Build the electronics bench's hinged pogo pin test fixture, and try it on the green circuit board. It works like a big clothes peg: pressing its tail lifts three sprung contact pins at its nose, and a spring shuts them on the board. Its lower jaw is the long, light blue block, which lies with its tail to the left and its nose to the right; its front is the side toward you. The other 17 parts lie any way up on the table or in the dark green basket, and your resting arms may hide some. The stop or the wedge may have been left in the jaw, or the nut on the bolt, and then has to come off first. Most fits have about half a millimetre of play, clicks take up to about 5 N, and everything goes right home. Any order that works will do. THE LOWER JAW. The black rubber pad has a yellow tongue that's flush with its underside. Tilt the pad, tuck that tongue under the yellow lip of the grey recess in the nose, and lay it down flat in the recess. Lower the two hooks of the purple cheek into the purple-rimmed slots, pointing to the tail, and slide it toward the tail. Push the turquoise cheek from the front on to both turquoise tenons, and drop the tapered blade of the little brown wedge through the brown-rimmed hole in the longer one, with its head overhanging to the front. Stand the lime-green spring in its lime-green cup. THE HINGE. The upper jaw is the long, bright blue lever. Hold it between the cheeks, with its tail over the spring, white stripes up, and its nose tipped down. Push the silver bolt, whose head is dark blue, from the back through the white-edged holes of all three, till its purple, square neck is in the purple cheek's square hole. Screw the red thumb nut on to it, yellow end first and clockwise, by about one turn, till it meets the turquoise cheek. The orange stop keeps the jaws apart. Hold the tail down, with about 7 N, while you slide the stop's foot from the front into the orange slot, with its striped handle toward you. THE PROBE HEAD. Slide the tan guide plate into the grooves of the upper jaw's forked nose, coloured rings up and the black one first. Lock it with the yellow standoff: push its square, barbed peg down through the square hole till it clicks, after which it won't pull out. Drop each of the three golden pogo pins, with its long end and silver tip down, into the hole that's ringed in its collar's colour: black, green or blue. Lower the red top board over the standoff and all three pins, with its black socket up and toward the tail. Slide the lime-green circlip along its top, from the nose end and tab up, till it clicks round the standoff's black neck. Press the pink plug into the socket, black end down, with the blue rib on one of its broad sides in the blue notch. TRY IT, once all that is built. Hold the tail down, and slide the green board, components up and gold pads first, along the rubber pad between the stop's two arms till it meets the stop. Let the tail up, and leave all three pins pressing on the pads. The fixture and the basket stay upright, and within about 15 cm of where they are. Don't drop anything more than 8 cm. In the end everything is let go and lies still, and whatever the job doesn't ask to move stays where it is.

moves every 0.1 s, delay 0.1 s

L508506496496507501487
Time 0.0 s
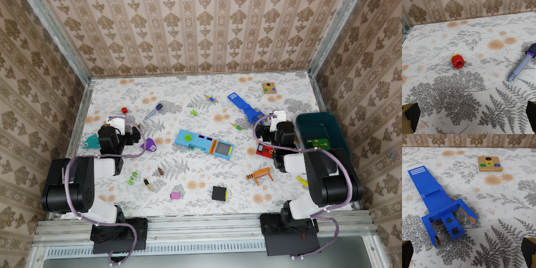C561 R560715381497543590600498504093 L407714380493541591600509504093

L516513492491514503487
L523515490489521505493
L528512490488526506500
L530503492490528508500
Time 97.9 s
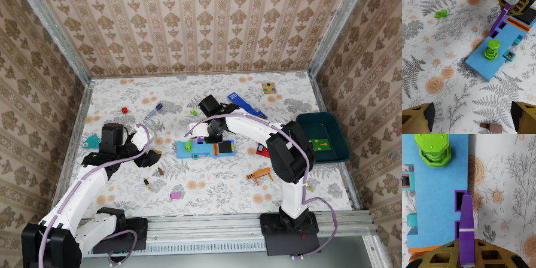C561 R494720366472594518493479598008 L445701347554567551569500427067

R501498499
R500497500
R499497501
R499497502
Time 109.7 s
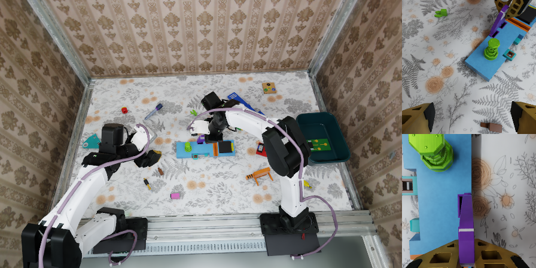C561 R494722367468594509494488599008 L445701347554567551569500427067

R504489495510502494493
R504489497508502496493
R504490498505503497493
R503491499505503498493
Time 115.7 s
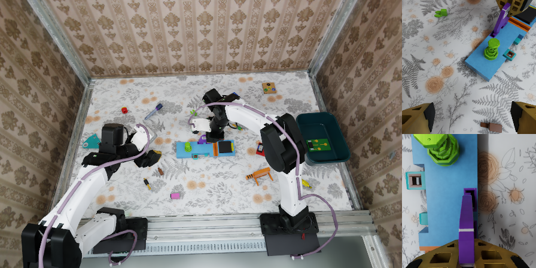C561 R495722366468595497496502600008 L445701347554567551569500427067

R498494502
R498494502
R498494502
R498494502
R498496502
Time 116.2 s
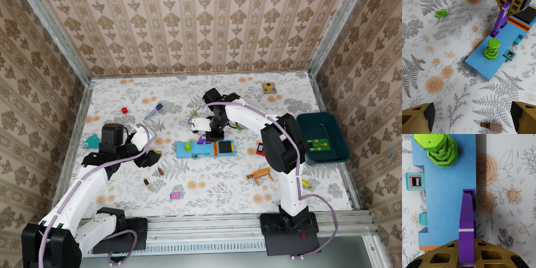C561 R495721366467594498496501600008 L445701347554567551569500427067

R499498502
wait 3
R499501501
R499502502
R499504501
R500506500
R500506500
R500506500
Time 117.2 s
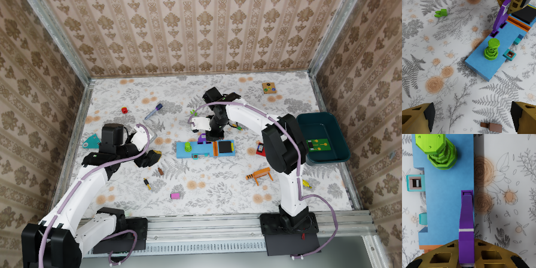C561 R495720367467594499496500600008 L445701347554567551569500427067

R501507499
R501508499
R501508499
R502508497
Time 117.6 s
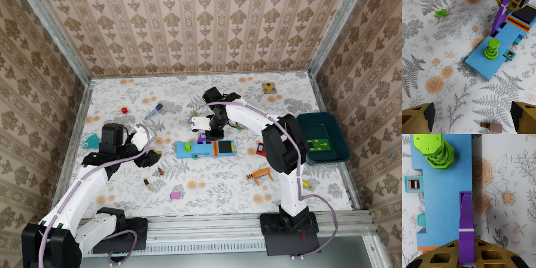C561 R494720367466594500496499600008 L445701347554567551569500427067

R501509496
R501509495
R501508496
R501508497
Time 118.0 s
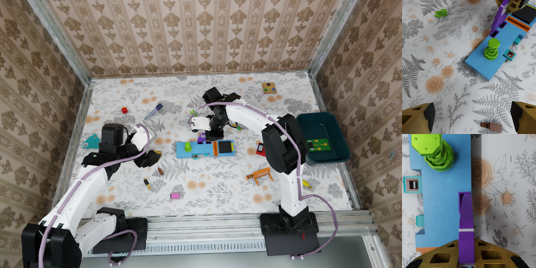C561 R494721368466594500496499600008 L445701347554567551569500427067

R501508498
R502508499
R503508500
R503508500
R503508498
R503509498
R503509496
R502509495
R501509494
R500509494
R499508496
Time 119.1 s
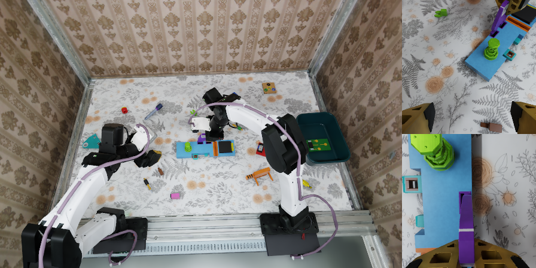C561 R495721367466594500496499600008 L445701347554567551569500427067

R500508498
R501508499
R502508501
R503508501
R504508501
R502509500
R501511499
R501512498
R501513497
R501513496
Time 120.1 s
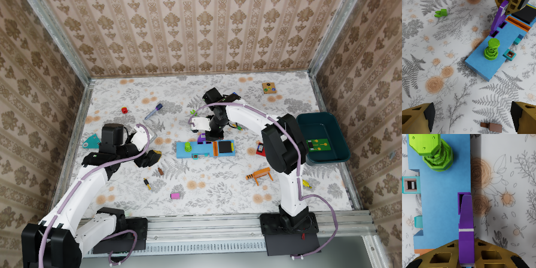C561 R494721368466594501496498600008 L445701347554567551569500427067

R502514495497500499493
R502513495497500499493
R502512495497500498493
R502511495497500499493
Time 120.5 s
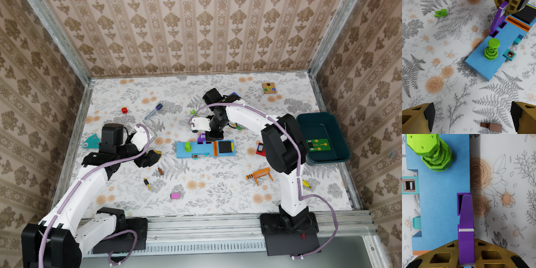C561 R494722368465594501496498600008 L445701347554567551569500427067

R502511496497500499493
R502511496497500499493
R501509497
R500508498
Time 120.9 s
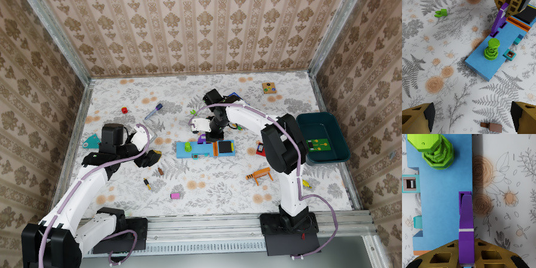C561 R495723367466594500496498600008 L445701347554567551569500427067

R500507498
R500507498
R500507498
R500507498
R500507498
R502501497498501499493
R503496496497501498493
R502494497497501499493
R501492499
R501491499
R501490499
R501490499
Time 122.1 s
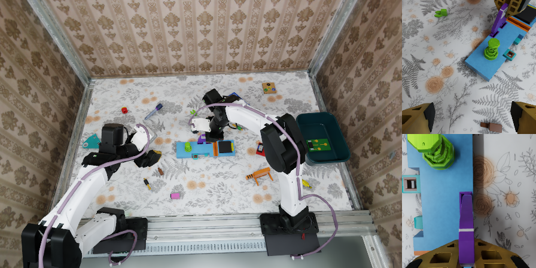C561 R494723367466594499496500600008 L445701347554567551569500427067

R501489500
R501489501
R501488501
R501488501
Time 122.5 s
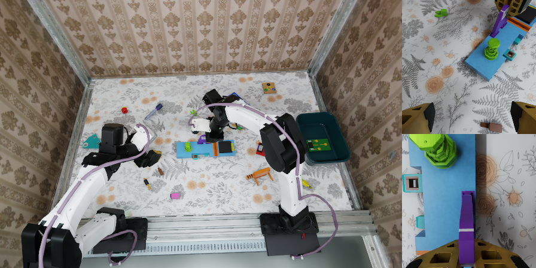C561 R495723367467594498496501600008 L445701347554567551569500427067

R501488501
R501489501
R501492501
R501494501
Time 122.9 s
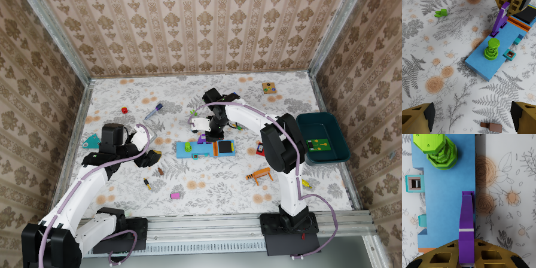C561 R495722366467594497496502600008 L445701347554567551569500427067

R500495501
R500495502
R500495503
R500495503
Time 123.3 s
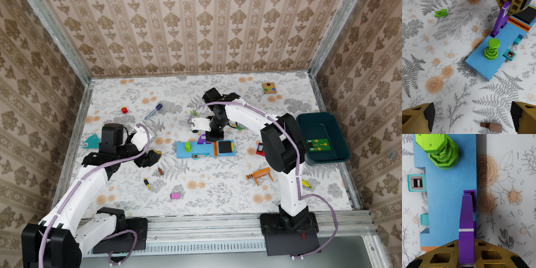C561 R495722366467594497497502600008 L445701347554567551569500427067

R500496502
R500496502
R500497501
R500497501
R500497501
R500497501
R500497501
R500497501
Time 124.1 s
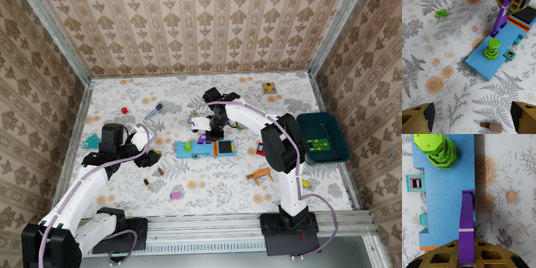C561 R495721367467594497497502600008 L445701347554567551569500427067

R500498501
hold
hold
hold
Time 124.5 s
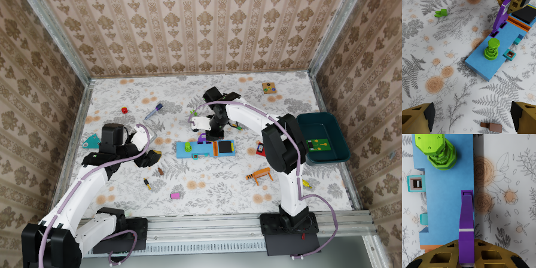C561 R495720367467594498497501600008 L445701347554567551569500427067

hold
R499502501501500500493
R499503502
R500505500
R501507498
R501507498
R501506497
R501506498
R501506499
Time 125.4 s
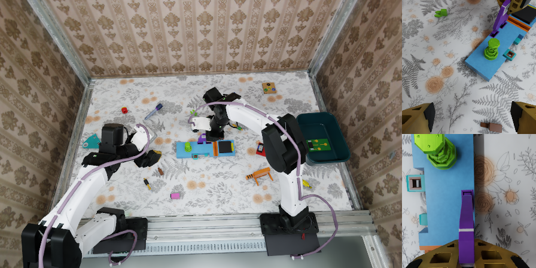C561 R495721367466594498497501600008 L445701347554567551569500427067

R501506498
R501506497
R501506497
R500507496
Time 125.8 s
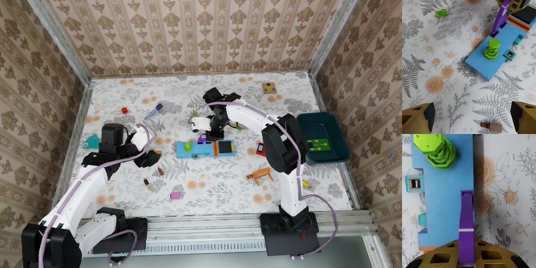C561 R495721367466594498497501600008 L445701347554567551569500427067

R499506498
R499506498
R499505499
R500506500
R500506500
R501506501
R502506500
R502507499
R501507498
R501507496
R500508495
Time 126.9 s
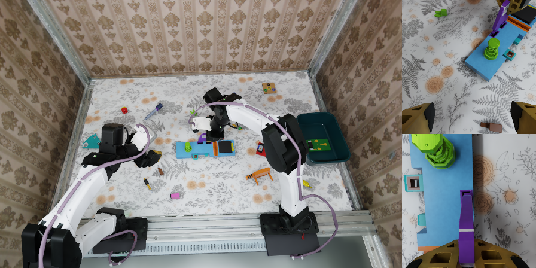C561 R495721367466594499497500600008 L445701347554567551569500427067

R499507495
R497506497
R497505499
R498505500
R498505501
R499506502
R501506502
R500507502
R499508501
R499510500
R499511498
R499511498
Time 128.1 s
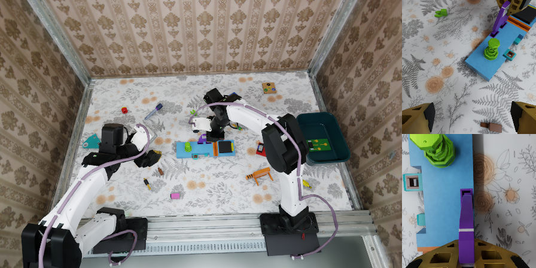C561 R495722367466594499498500600008 L445701347554567551569500427067

R500511497
R500510497
R500511497
R500511496
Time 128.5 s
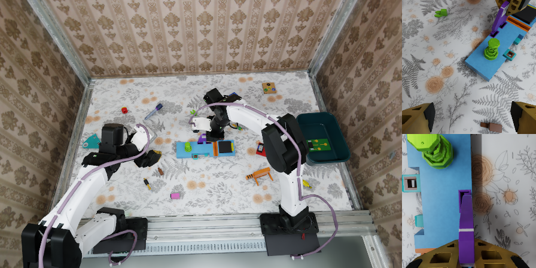C561 R495722367466594499498500600008 L445701347554567551569500427067

R500510497
R500508497
R500506498
R500506499
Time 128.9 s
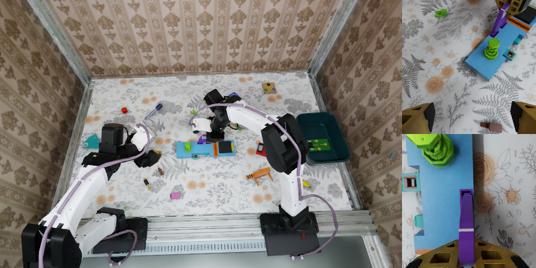C561 R495723367466594499498500600008 L445701347554567551569500427067

R501506499
R501505500
R501505500
R502504500
R502504500
R502504500
R501504500
R501504500
R502504500
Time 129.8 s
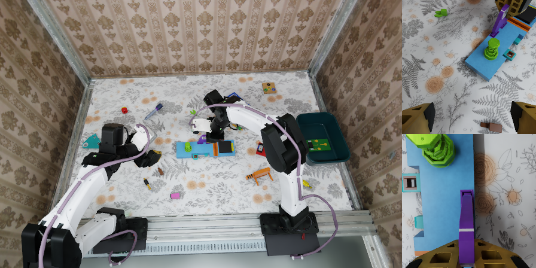C561 R495724367466594499497500600008 L445701347554567551569500427067

R502501500
hold
R501498499
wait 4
R500501500500499500508
R501504499500499499500
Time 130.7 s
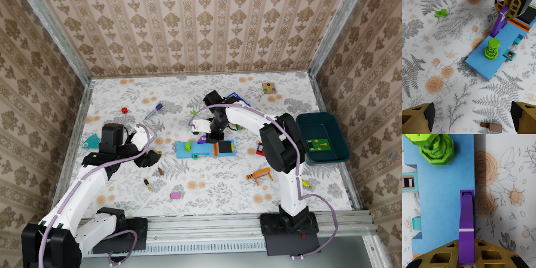C561 R495725367466594499497501600008 L445701347554567551569500427067

R501506498
R502509497499499498500
R503508497
R503507497
